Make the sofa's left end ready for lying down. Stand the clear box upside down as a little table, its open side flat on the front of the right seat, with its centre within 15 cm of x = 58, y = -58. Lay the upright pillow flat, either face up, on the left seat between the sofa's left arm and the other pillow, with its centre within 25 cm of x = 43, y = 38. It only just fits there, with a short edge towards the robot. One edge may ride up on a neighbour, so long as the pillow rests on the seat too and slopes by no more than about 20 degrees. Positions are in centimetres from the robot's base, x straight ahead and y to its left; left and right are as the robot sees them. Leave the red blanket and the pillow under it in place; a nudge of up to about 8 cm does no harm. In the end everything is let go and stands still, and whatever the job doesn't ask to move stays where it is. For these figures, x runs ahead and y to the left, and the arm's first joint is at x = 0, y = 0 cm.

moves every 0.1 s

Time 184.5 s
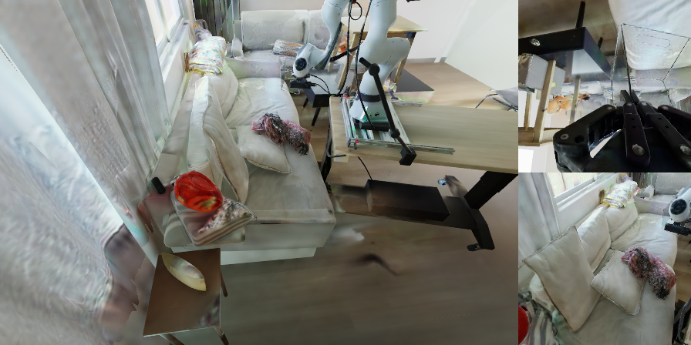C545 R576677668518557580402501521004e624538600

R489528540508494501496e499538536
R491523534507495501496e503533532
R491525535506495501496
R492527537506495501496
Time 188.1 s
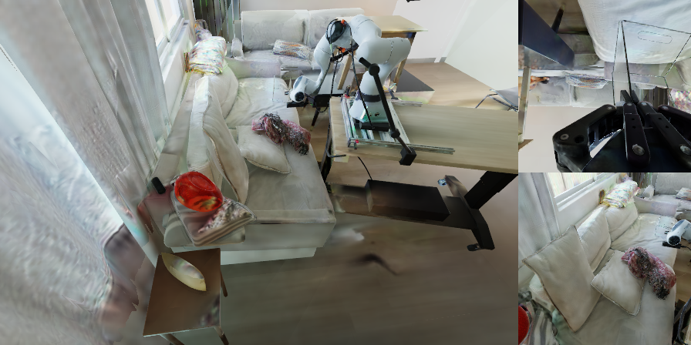C545 R567725712496537593400501495004e623598625

R502500501
hold
hold
hold
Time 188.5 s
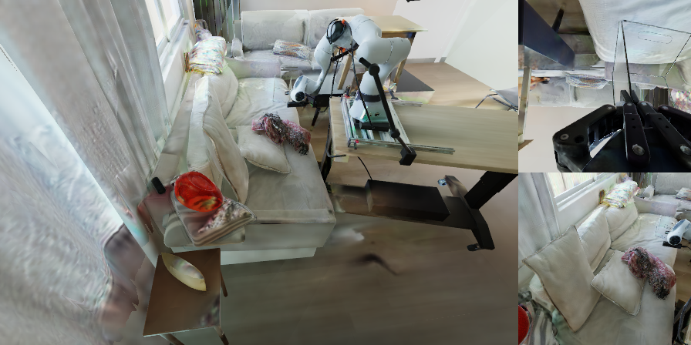C545 R567725713496538593400501495004e624598625

R499500498
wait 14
R501503503
R501508505
R502521511
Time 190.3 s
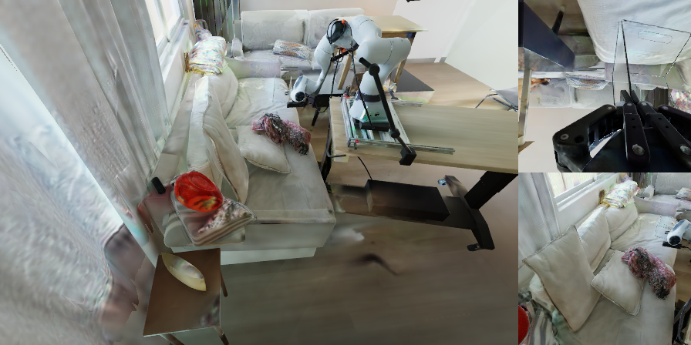C545 R567726712496538592400500496004e624599625

R502533516
R501542519e484547488
R501548520e480553484
R498546517
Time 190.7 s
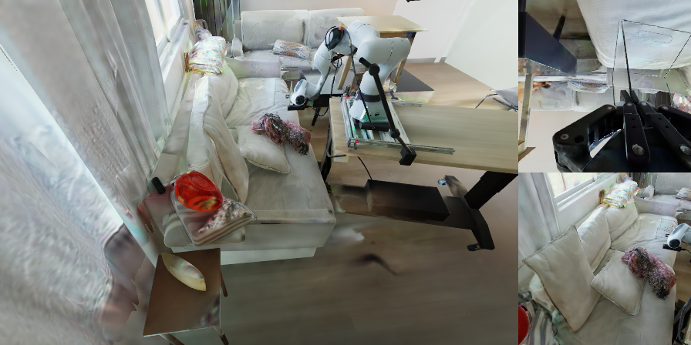C545 R570736716496538592400500496004e623608623

R493540513
R491535507
R491531503e479538479
R492528498e479531480
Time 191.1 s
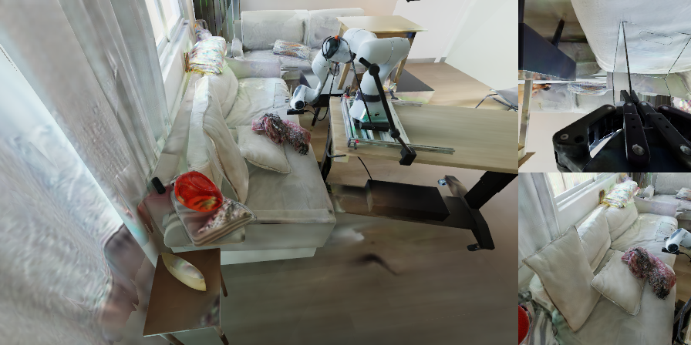C545 R569744717496537593400499496004e620618620

R492526493
R491528487
R500500500500500500496
R500500500
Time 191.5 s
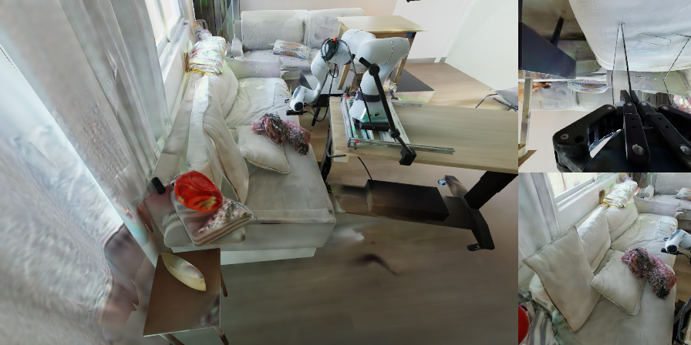C545 R569744717496536593400499497004e619620619

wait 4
R500501500
R500503499
R500507498498499499496
R500511497498499498496e491505494
R499515495497499498496e489508492
R499519493497498498496
R498523490496499498496
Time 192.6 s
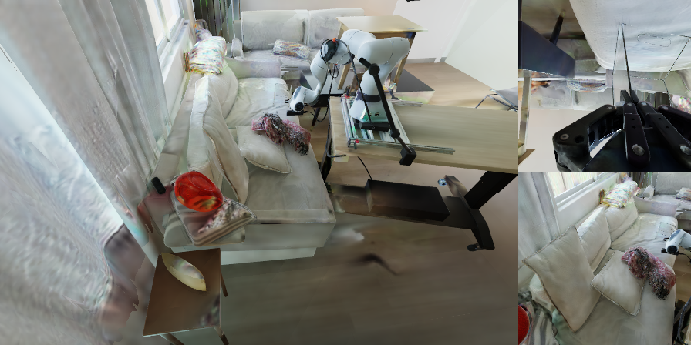C545 R569745717496535594400500496004e618620618

R498527487496499499496
R497530484496500499496
R497531483496500499496
R497530484497500499496
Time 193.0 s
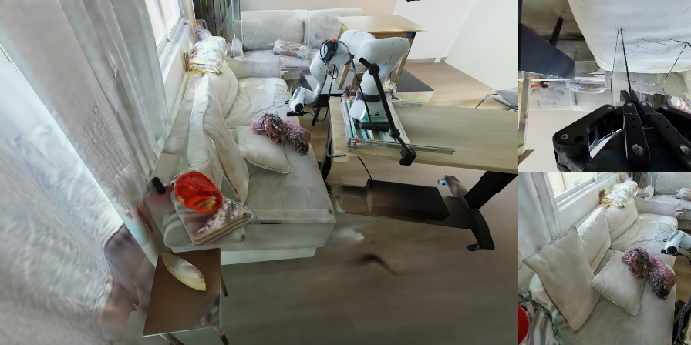C545 R568746715496536593400500495004e617621618

R498531483497500499496e487522484
R498532484497500499496e487523484
R498531485497500500496
R498528487497500500496
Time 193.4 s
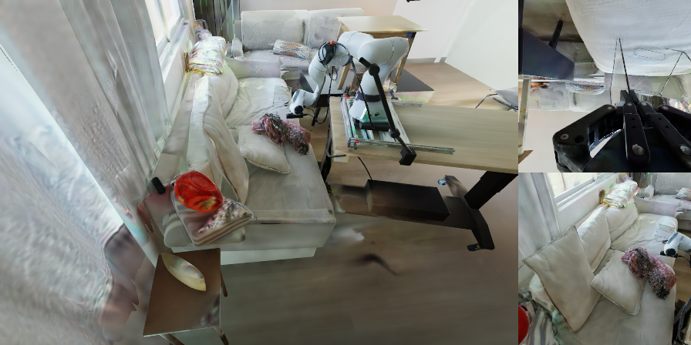C545 R568749712496536593400501495004e615622616

R499526488497500500496
R499523490497501500496
R499520493
R500517495
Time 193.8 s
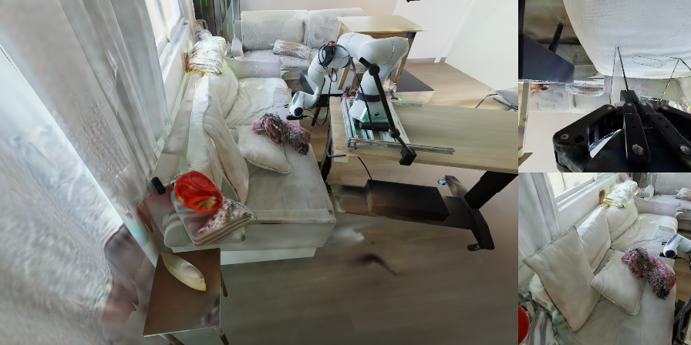C545 R567752710496536593400501495004e614625615

R500516496
R500515496
R500514496
R500514496
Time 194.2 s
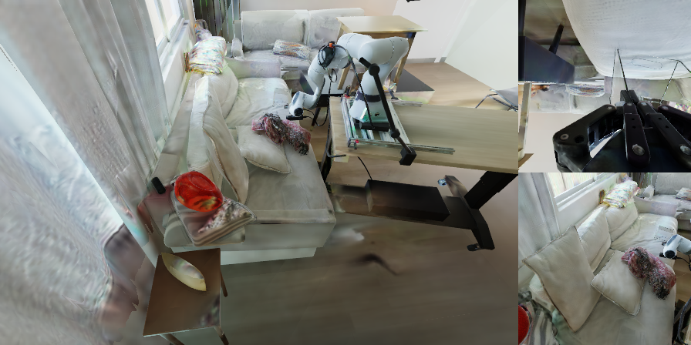C545 R567753710496537593400501495004e614625615

R500512497
R501511498
R501508500
R501505501
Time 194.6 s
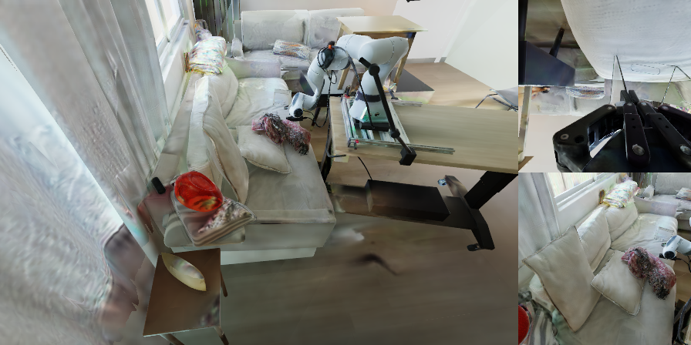C545 R567756709496538592400501495004e614627613

R500503501
hold
hold
hold
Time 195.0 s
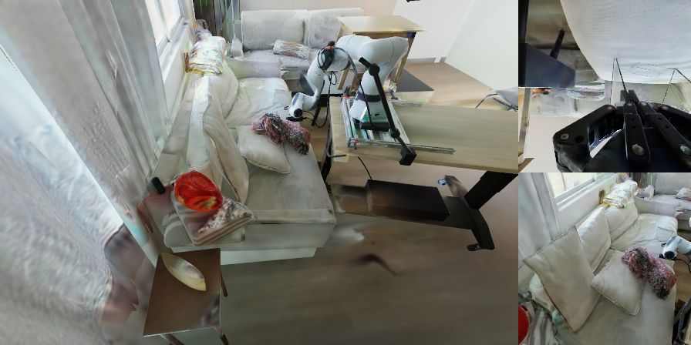C545 R568757709496539592400501496004e614628613

hold
hold
hold
R500499500500500500520
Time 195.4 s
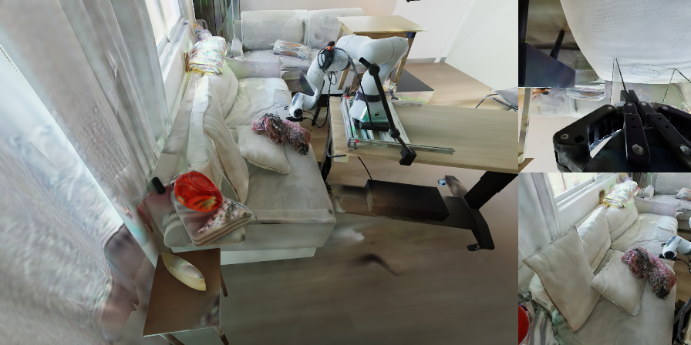C545 R568757709496539592400501496005e614628613

R501499500499500500520
R501500498499500500540
R501499497500500500540
R500498494500500500540
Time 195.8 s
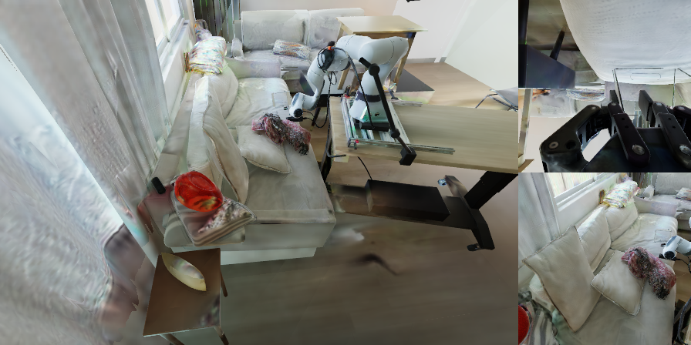C545 R568757709496539592400501496032e614628613

R500498491499500499540
R496496490497499499535
R493493490495498499526
R491493490492497499517
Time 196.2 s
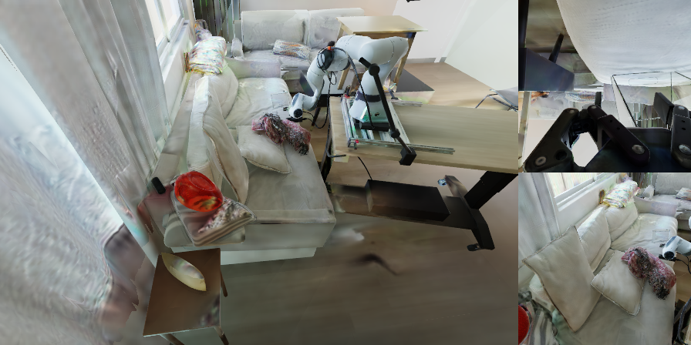C545 R566758707495541591400500495072e613628613

R491494491490497499509
R493498490490497499500
R497503489491497498500
R500508488491497497500
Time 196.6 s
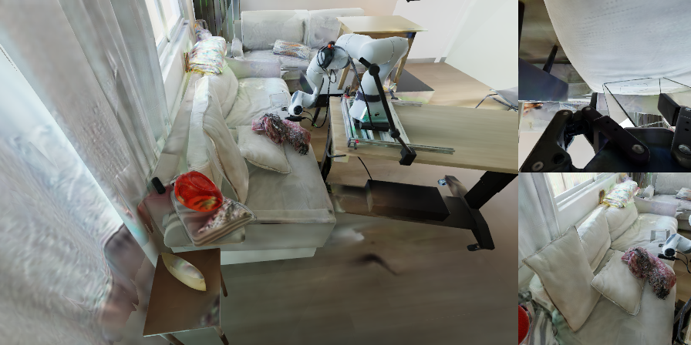C545 R563759704492549587400499491076e613626614

R502512488491496497500
R501513489490496496500
R499515489490496497500
R497515488489496497500
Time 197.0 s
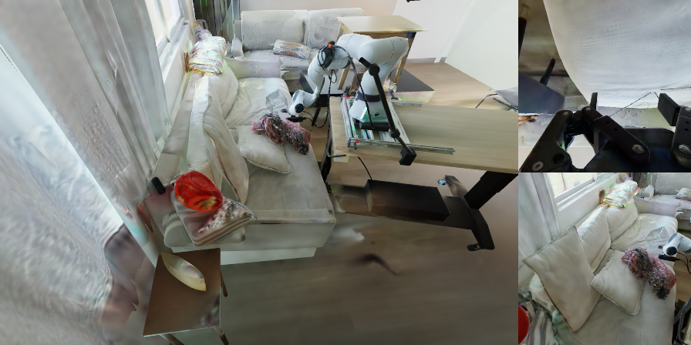C545 R563764701490557581401499488076e614626614

R496515488490496497500
R497515487490496497500
R498514487490497497500
R500514486491498497500
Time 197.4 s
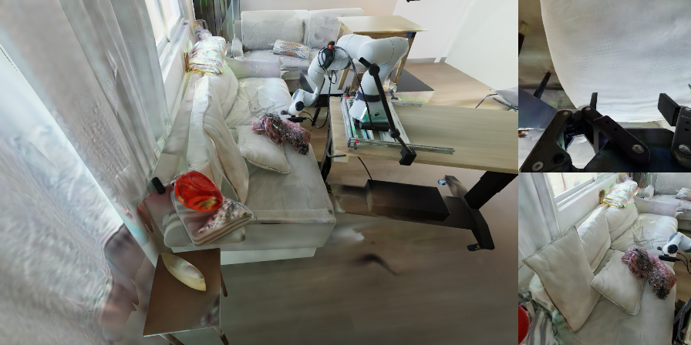C545 R561767697487564575401499484076e615627614

R501512487492498497500
R501509488494499497500
R502506489494499497500
R503503489494499498500
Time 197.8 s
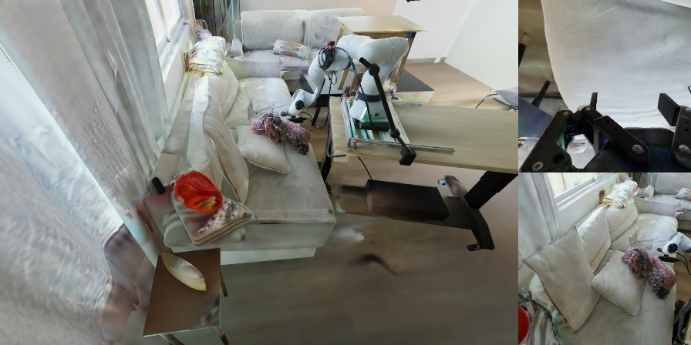C545 R561770693488570571401500483076e615628614

R504501489493498498500
R504500492495499498500
R504497493495499498500
R503495493495498498500
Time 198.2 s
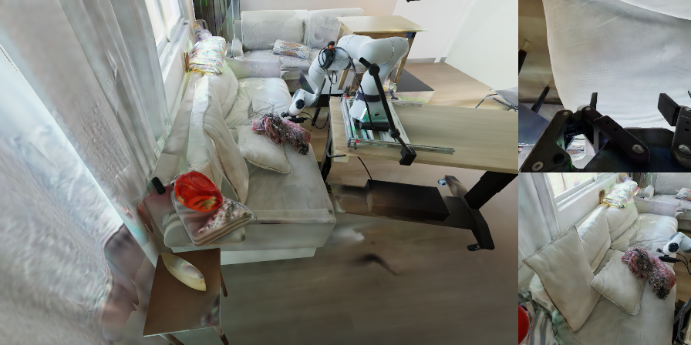C545 R562771692488573568402499483076e616628614

R502494494496498498500
R502493495497499498500
R502494496498499498500
R502494495498499498500
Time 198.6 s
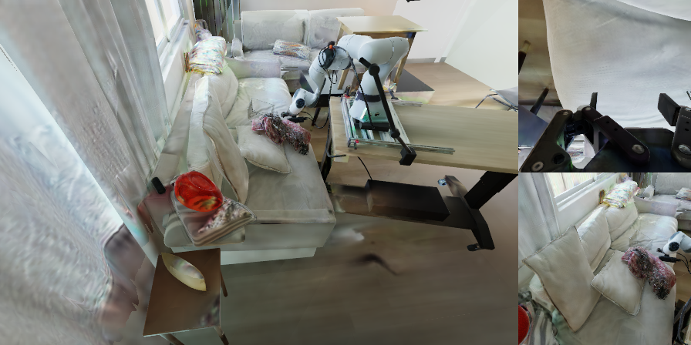C545 R562771692487573567402499482076e616627615

R502495495498499498500
R503495495498499498500
R503496495
R504497495
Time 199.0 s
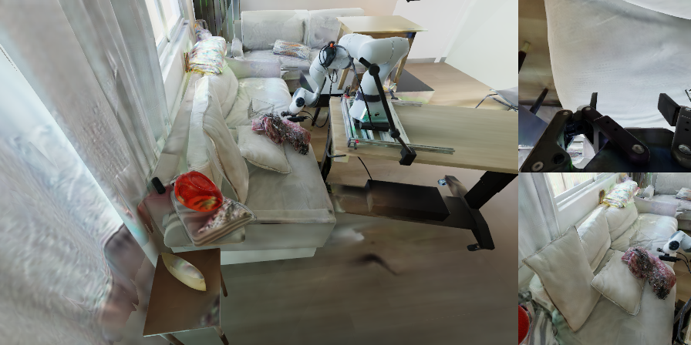C545 R562770691488574566402500481076e617626616

R503499495
R502501496
R500501498
hold
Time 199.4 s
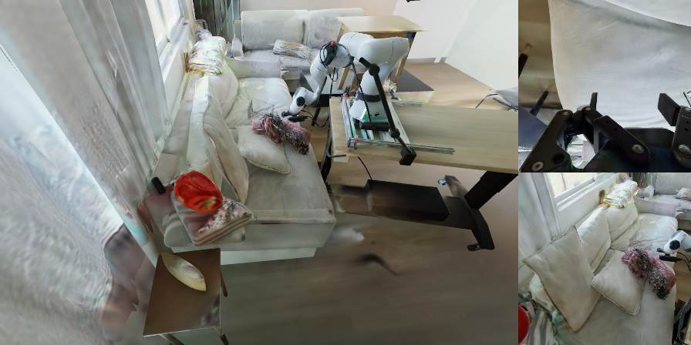C545 R563770690488576564402500481076e617624617

R499500502
R499500503
R499500502
hold
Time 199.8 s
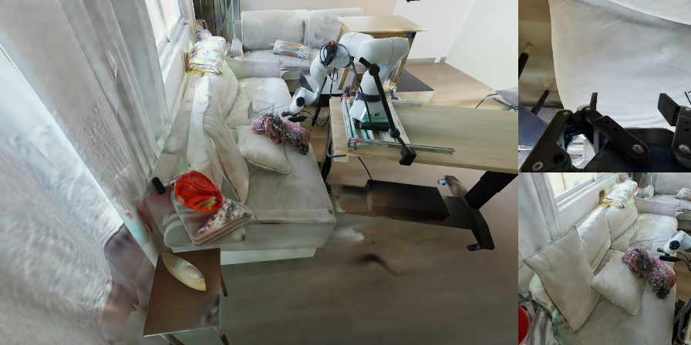C545 R563769690488575565402501481076e617624617

hold
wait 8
R501498500498500500500
R501494499497500500500
R501483496492500499500
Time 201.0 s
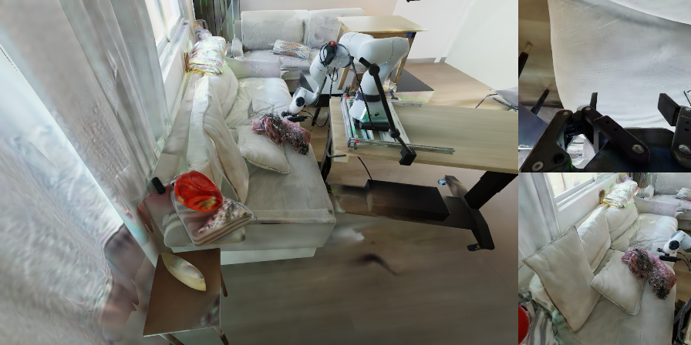C545 R562769690488575565402501482076e617623617

R501473493488500498500
R502457489484500497500
R504444486483500497500
R506431483483501497500
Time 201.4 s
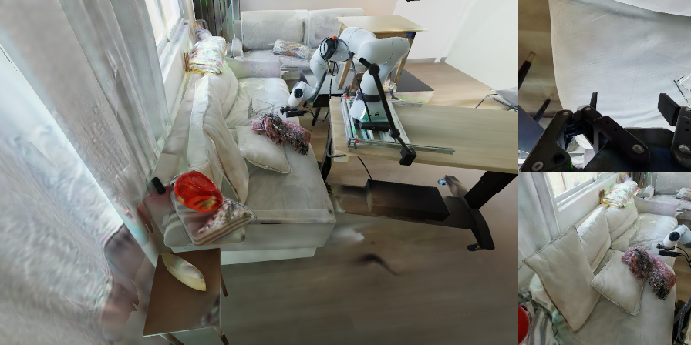C545 R560760689490583556401500484076e617614620

R508424479483502497500
R509419476484503496500
R509417472485503496500
R509416469487502496500
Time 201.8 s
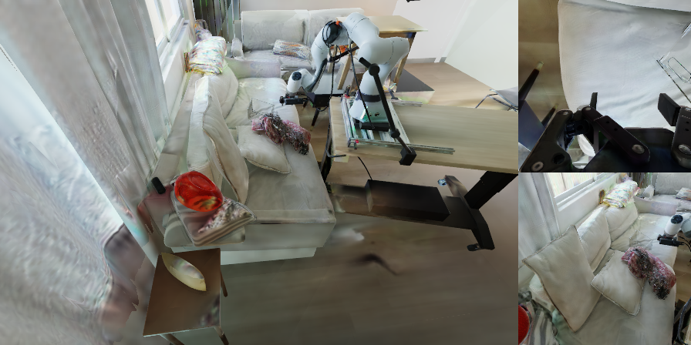C545 R558739687494589544401499488076e617593622

R508415467488501497500
R508415465489501497500
R508437470492500498500e510431485
R508437469493499498500e513433482
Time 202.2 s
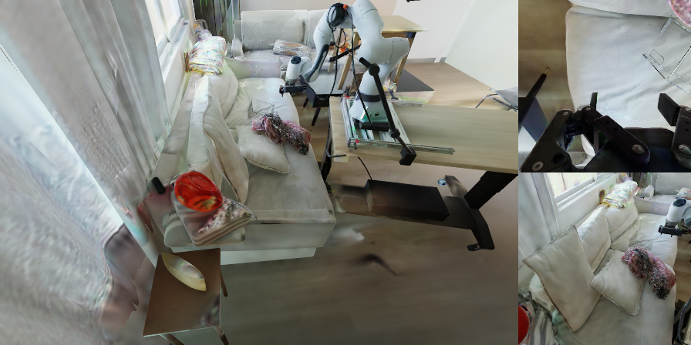C545 R557719682496593537400500491076e619572619

R507435469493500498500
R503427468492500498500
R503424470493500498500
R506426472494499498500
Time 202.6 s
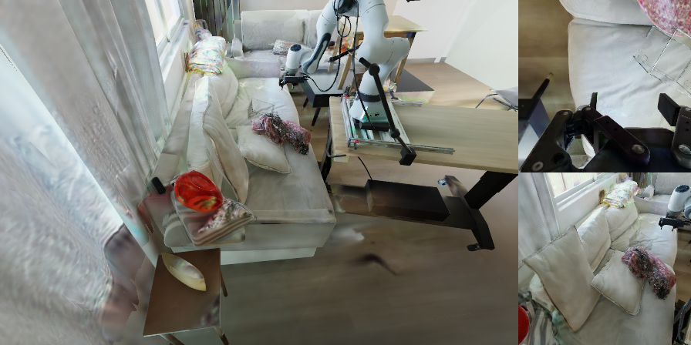C545 R554701675496595531400499492076e622557614

R509441476495499497500
R511456480496499497500
R511473486497499498500
R509485490
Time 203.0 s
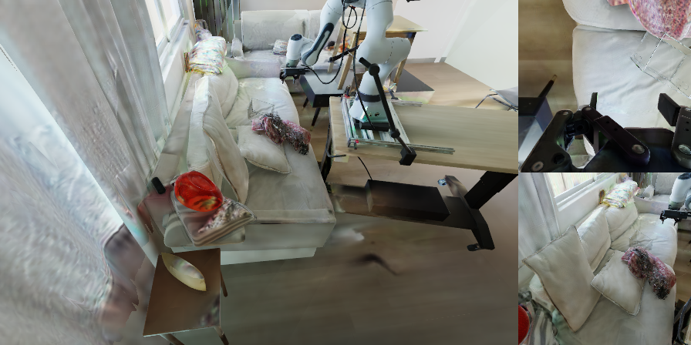C545 R555690671498596528400500492076e627548610

R508492494
R506494496
R504493497
R503492498
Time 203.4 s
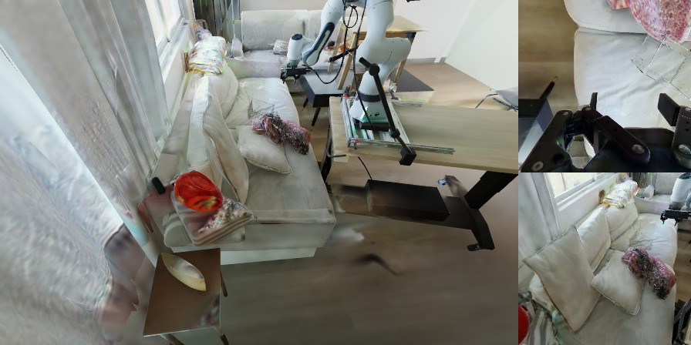C545 R556689670498596527400500492076e627547610

R503492499
R503494499
R502496499
R501498499
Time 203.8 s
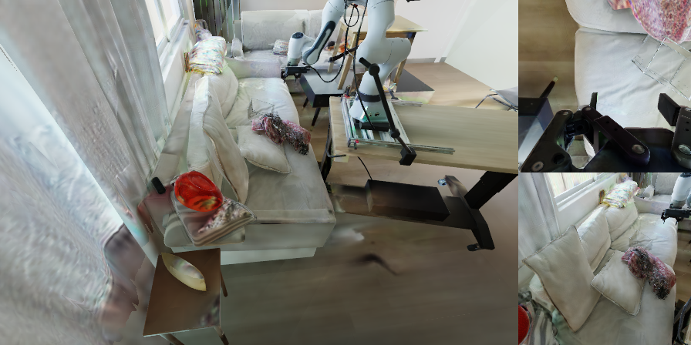C545 R557687670498596527400500491076e628545609

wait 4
R499501501
R499501501
R499501501
R499501501
R499501501
R499501501
R499501501
R499501501
R499501501
R499501501
R499501501
R497503501501498499500
R495505501502497499500
R491511501504492498500
R486516501506488497500
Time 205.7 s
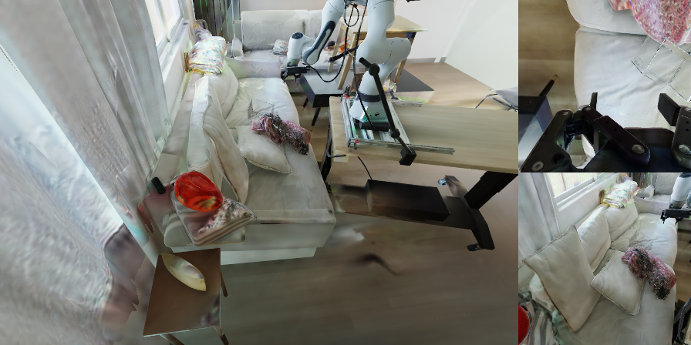C545 R556688669498596528401502488076e627546609

R481523502508484495500
R476528503510481495500
R472532504511479495500
R471534504512478495500
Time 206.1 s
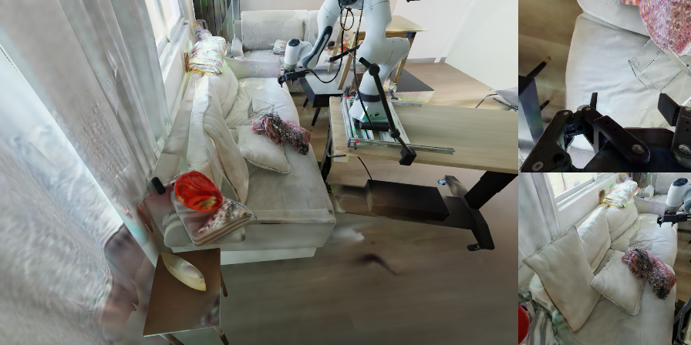C545 R552693668499594534405509472076e622549609

R470534504512478495505
R470534504511477495505
R469534504511477495500
R470534505511477496500
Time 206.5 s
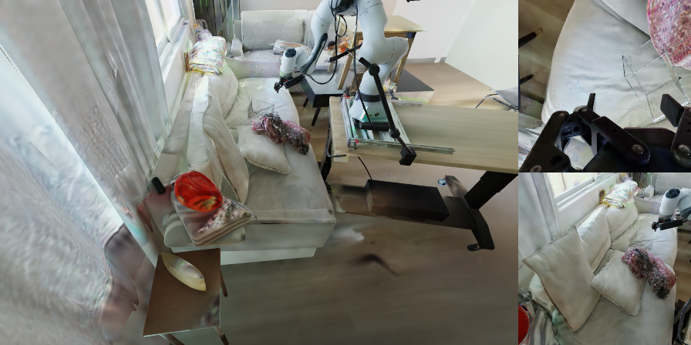C545 R544701668496590543415519452081e614557610

R470534505512477496500
R471535504512477495500
R471535503512477495500
R471534503511477495500
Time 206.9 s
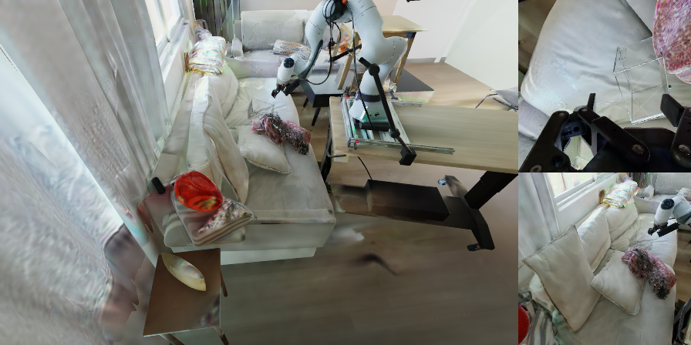C545 R536710668490585551430530436081e608565611

R478526503508484497500
R480525503507485497505e480527496
R483522503507486497505
R483521502507485497500
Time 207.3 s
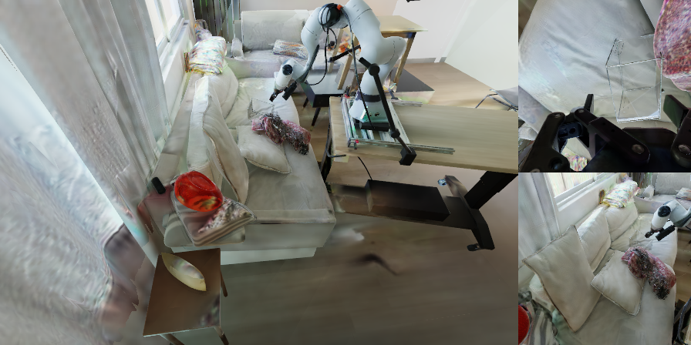C545 R530716669485581556443539428087e602572610

R486518500505488498500
R488517500504490498500
R491516500504491498500
R492515500504491498500
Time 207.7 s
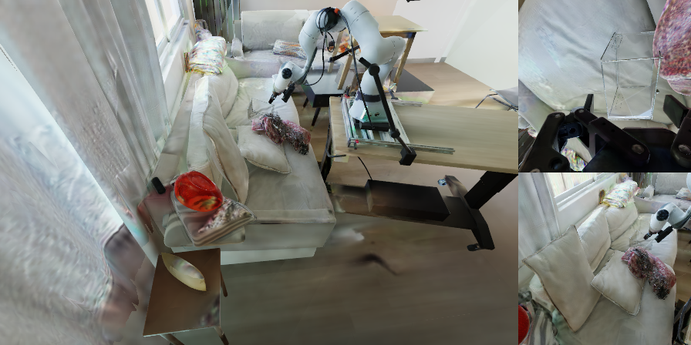C545 R527719668481579558450543425086e600576610

R492515500504491498500
R493514500503492498500
R494513500503492498500
R494513499503492498500
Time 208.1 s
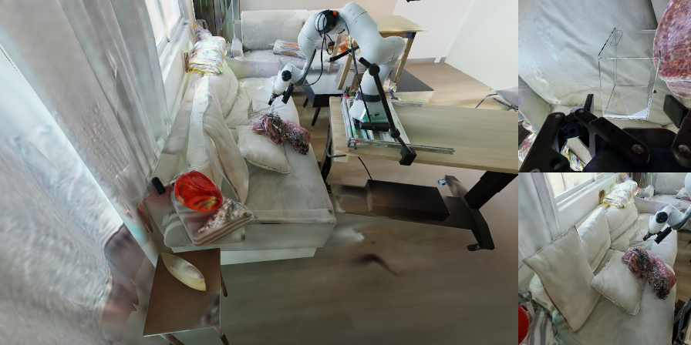C545 R525721669479578559455546423086e599579609

R496511499502493499500
R497510499502495499500
R499508499501496499500
R499507499501496499500
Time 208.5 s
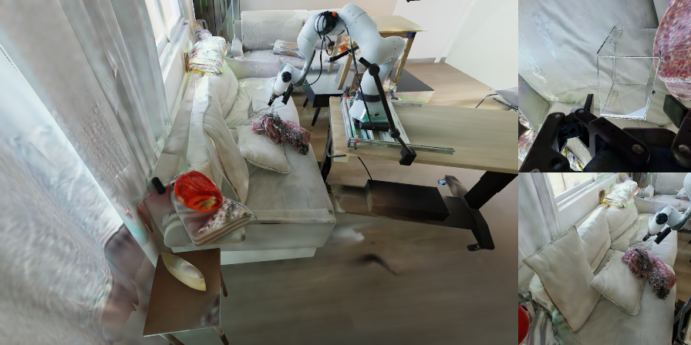C545 R524722669478578559457547423086e598580609

R500507499501496499500
R500507499501497499500
R500507498
R500505498
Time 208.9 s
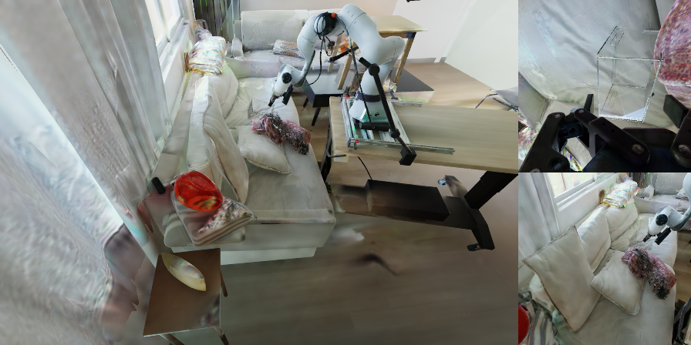C545 R524724669478577560460549422086e598581609

R499502498
hold
hold
hold
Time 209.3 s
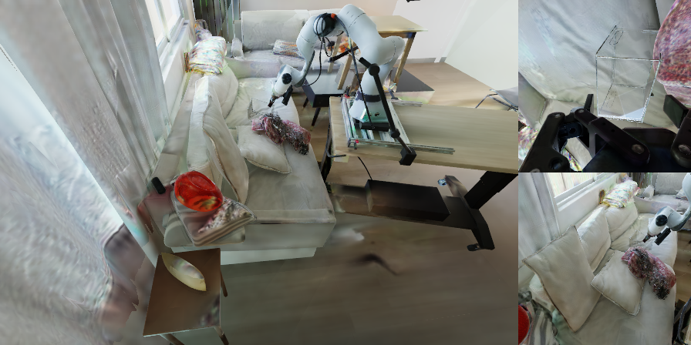C545 R524724669477577560460549422086e597581609

hold
hold
hold
hold
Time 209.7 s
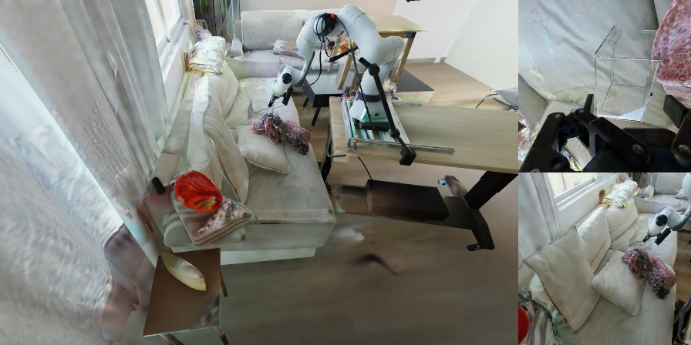C545 R524724668477577559460548422086e597581609

hold
R499501500499501500500
R498502500497501500500
R495506501494504500500
R492510502492506500500
R489515503490508499500
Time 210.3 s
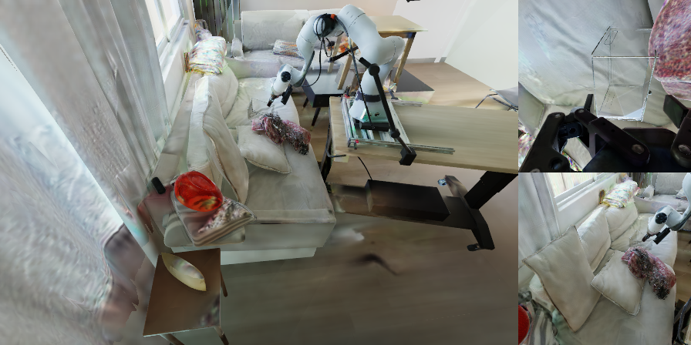C545 R522724668479580556456543421086e597583609

R487519503488508499500
R487522503487508499500
R486524504487508500500
R486524504487508500500
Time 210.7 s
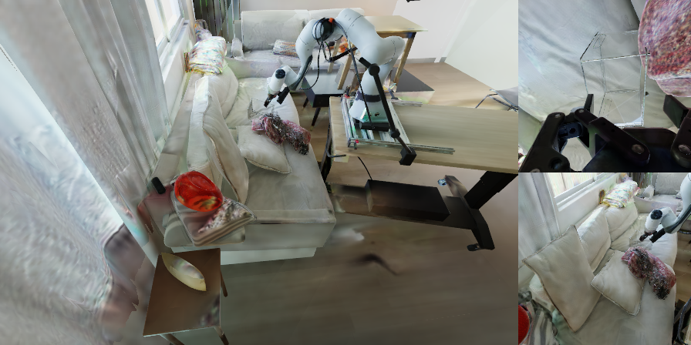C545 R518728669484586549449535422086e597588610

R486524504486508500500
R486524504486508500500
R488523505486509499500
R489524505486509499500
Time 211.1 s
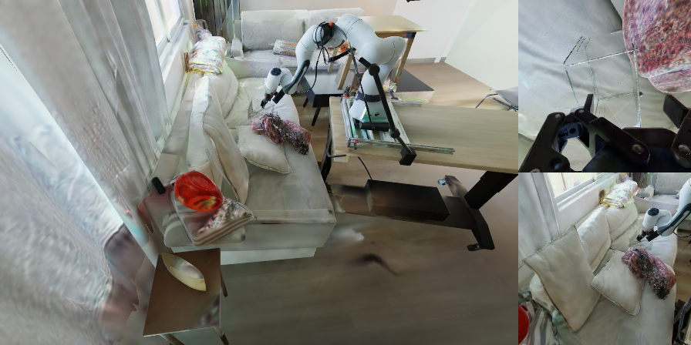C545 R514732669485590540443525422086e600595612

R490524505486509499500
R492526505488507499500
R495528506490506498500
R499531507493504498500
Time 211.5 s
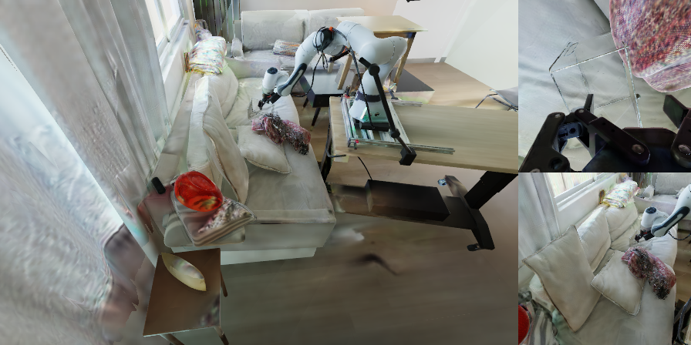C545 R510737670487594531437517424086e602606613

R501533508495503498500
R503533508496502498500
R504531509496501498500e495539484
R503523507497501498500e494529486
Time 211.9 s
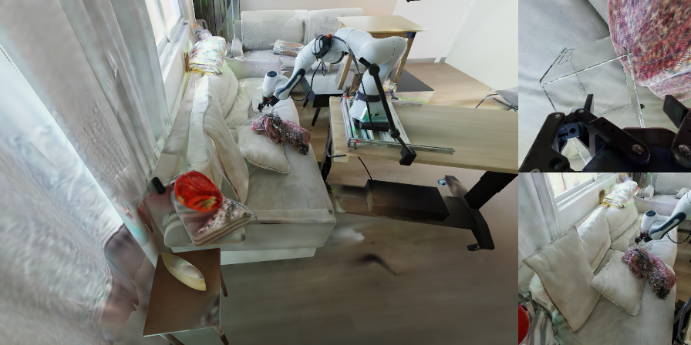C545 R511745672488595529436515425086e602615610

R501518507
R499515506
R501512505
R505514506
